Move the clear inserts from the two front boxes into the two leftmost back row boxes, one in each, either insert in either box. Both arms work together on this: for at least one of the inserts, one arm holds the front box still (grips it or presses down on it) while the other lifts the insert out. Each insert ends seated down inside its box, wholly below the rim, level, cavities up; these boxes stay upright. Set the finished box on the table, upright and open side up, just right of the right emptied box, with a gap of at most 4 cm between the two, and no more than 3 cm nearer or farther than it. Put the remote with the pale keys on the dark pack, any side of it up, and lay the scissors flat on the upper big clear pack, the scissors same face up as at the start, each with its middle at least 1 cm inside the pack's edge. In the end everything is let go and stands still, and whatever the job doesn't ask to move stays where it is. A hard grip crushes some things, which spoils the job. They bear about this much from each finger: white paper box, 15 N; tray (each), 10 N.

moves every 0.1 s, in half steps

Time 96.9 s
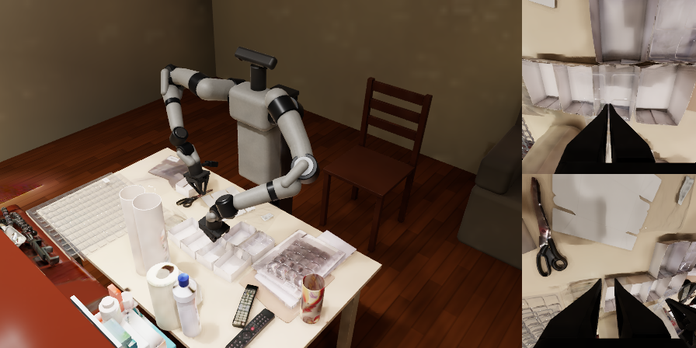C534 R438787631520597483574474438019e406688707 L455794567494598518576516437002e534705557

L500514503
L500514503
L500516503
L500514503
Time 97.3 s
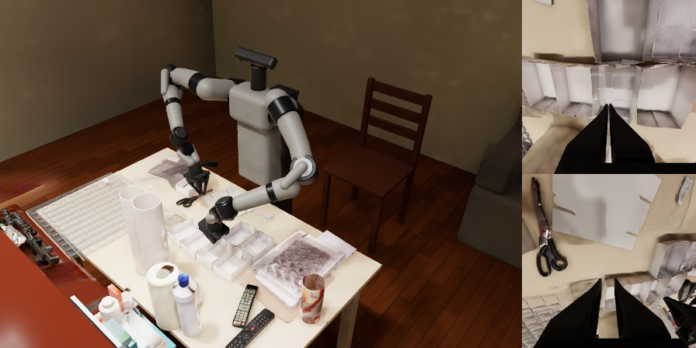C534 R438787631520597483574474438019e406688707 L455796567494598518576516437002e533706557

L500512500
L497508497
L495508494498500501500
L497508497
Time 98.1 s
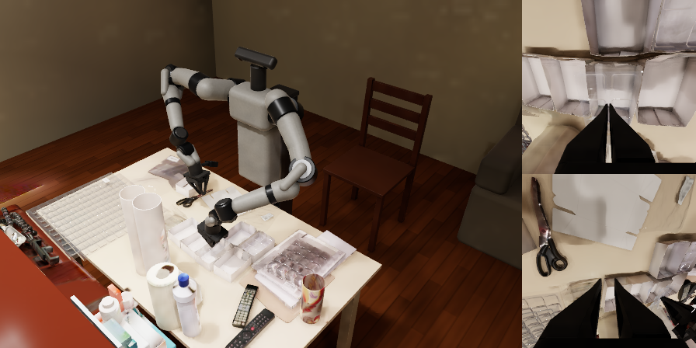C534 R438787631520597483574474438019e406688707 L453798565491599515575516435002e533708557

L506512498489500509500
L508508501494498505500
L517510495
L514506495
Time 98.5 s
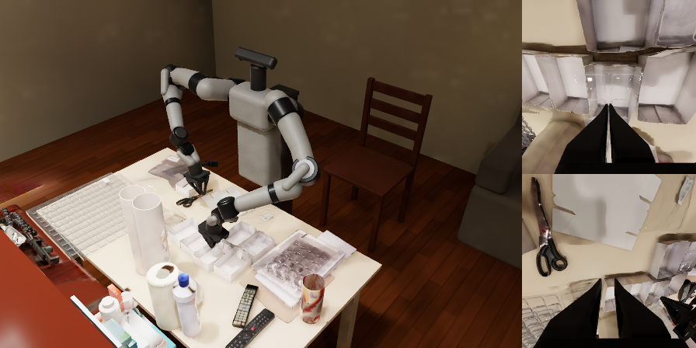C534 R438787631520597483574474438019e406688707 L453798564487599511574517435002e535708557

L512506495
L512508495497500497500
L512508495
L512506495496500495500
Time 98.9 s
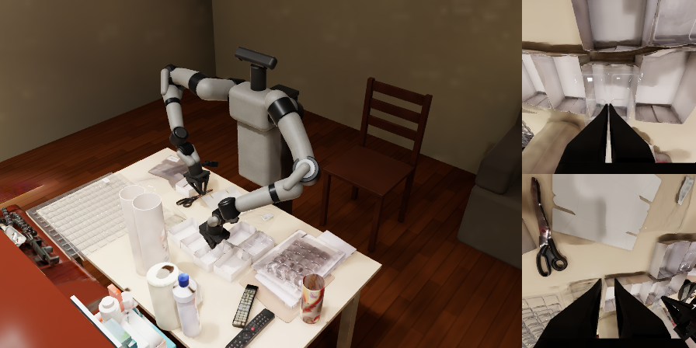C534 R438787631520597483574474438019e406688707 L454799563488599510574516435002e536708557

L511508498494500490500
L511512498490500485500
L503510500491498489500
L498510504493498492500
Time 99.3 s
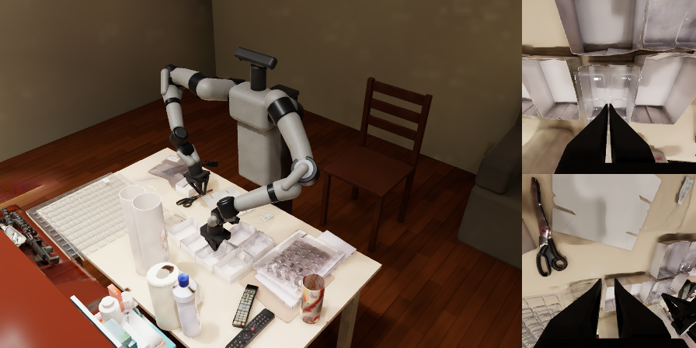C534 R438787631520597483574474438019e406688707 L456801562495600504575506434002e534708557

L500512503495500494500
L500512503496500495500
L500512503496498495500
L503514503496498495500
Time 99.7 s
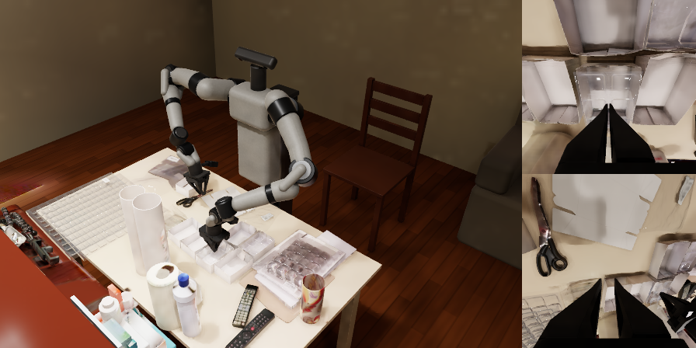C534 R438787631520597483574474438019e406688707 L456802562498600501575503434002e533709558

L501514504498500494500
L503514503
L502514506
L502516509
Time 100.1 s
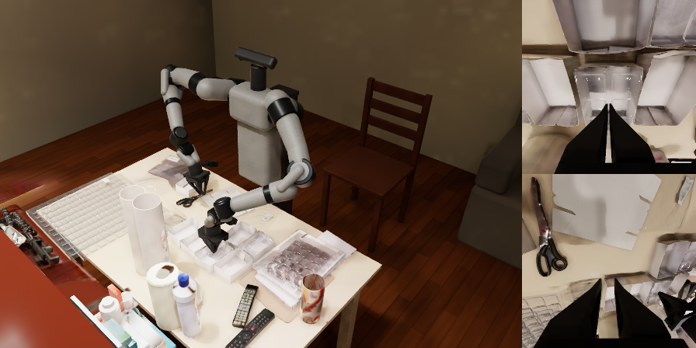C534 R438787631520597483574474438019e406688707 L455803562499600500575501434002e531710558

L505516509
L505516509
L504516507
L502518509
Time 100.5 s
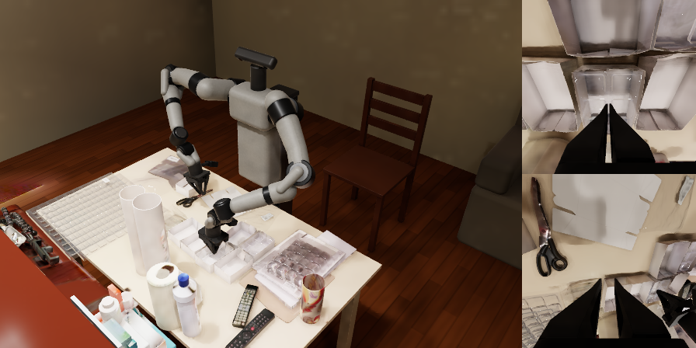C534 R438787631520597483574474438019e406688707 L455805563500600500575500434002e531711558

L502516509
L504516510
L502516509
L501516510
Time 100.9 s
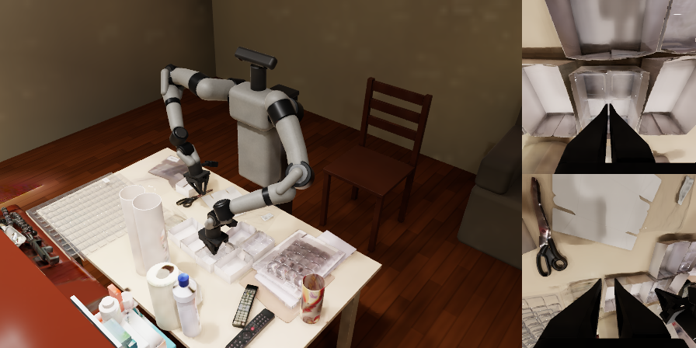C534 R438787631520597483574474438019e406688707 L455807564500600500575500434002e530713558

L502514509
L502514509
L505512509
L500500500500500500500
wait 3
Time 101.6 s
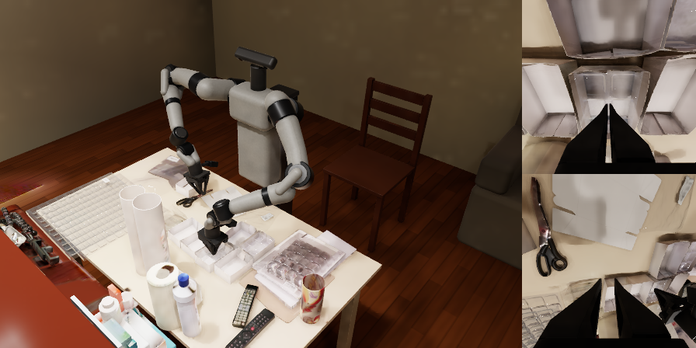C534 R438787631520597483574474438019e406688707 L455807564500600499575500434002e530713559

L501502502500500500520
L501502502500500500520
L501504502500500500511
L501504502
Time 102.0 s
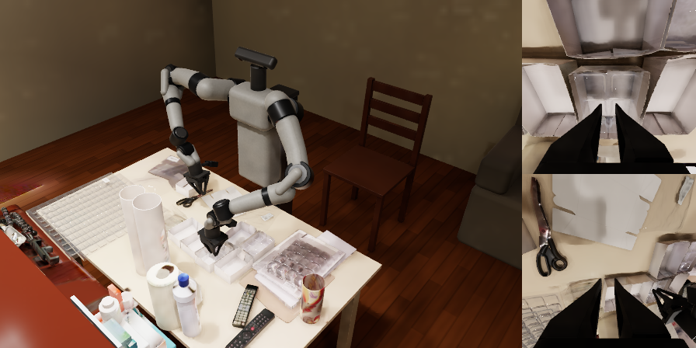C534 R438787631520597483574474438019e406688707 L455807564500600499575500434020e530712558

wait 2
R490506516503500503500 L500476500
R481508533504500505500 L500448500
R477510544505500506500 L499438496
R476510545505500506500 L502450487
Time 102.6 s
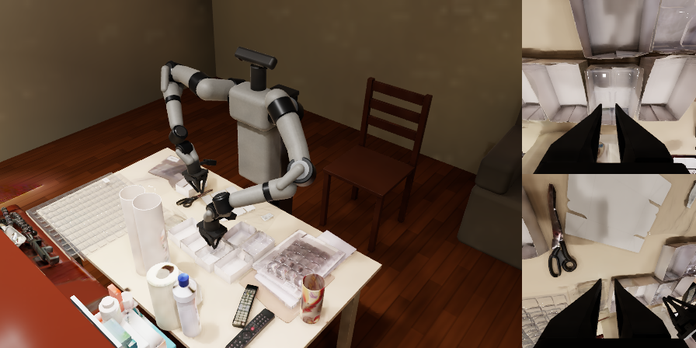C534 R435788637517597485575477438019e407684708 L454798565499600500574501433020e532708557

R476510545504500505500 L517470495
R474510546505500506500 L530480501
R469512559507500508500 L553496509
R466514567507500508500 L563502511
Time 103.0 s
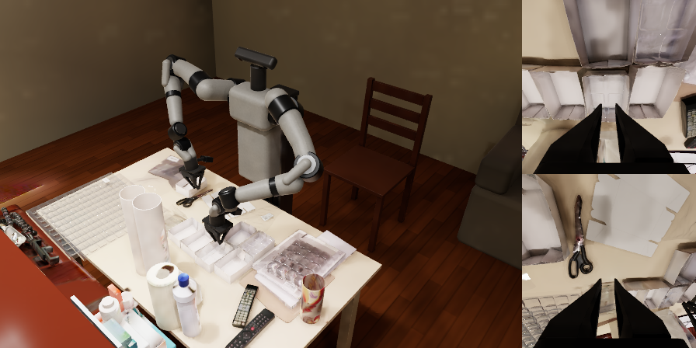C534 R430789646514598487577481439019e409678709 L461795567499600500574501433020e538703557

R469514562508500506500 L556504509
R466516562508500506500 L556506509499500498500
R463516567507500508500 L560506514
R460518575508500509500e525476510 L568508517
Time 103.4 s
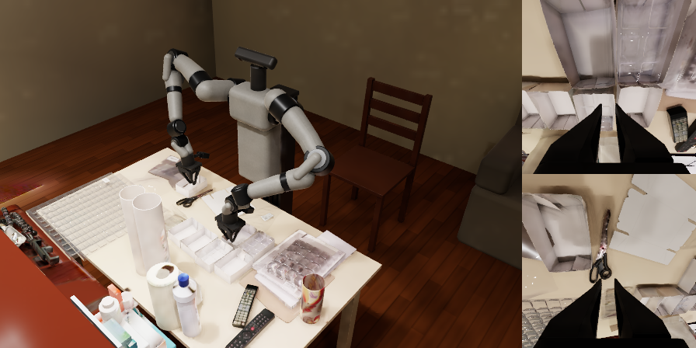C534 R424792659510599492578487438019e411672710 L472795570499600499574500432020e546698558

R474512549505500506500e521488508 L542506506
R461502526501498510500 L538506507
R453502522498496513500 L545504511500502500500
R459512560505498509500 L557506516
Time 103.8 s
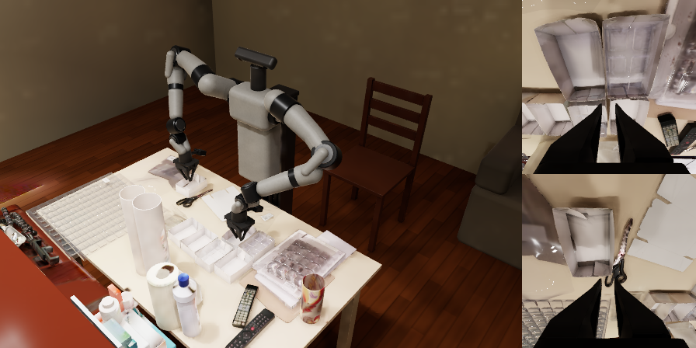C534 R418793667505600494579492439019e414669712 L480795572499600499573500432020e551694560

R475512554507502505500 L543508507
R479508540505502503500 L531504508
R481508536504500505500 L529504509
R477510544505500506500 L533506511
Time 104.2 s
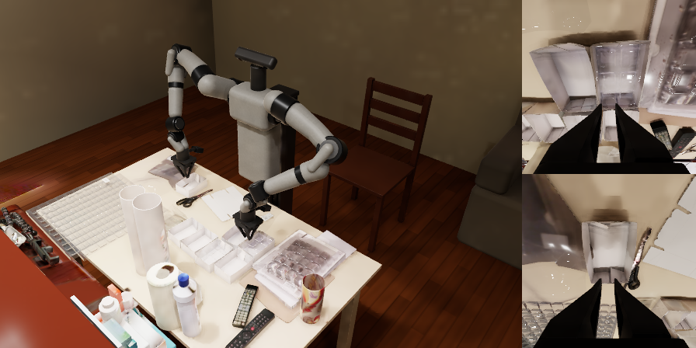C534 R414794674503600497579496439019e415667712 L487796574499600499573500432020e556691562

R483508536504500505500 L528506505
R485508529 L520502504
R489506521 L512502505
R492506521504502502500 L511504504
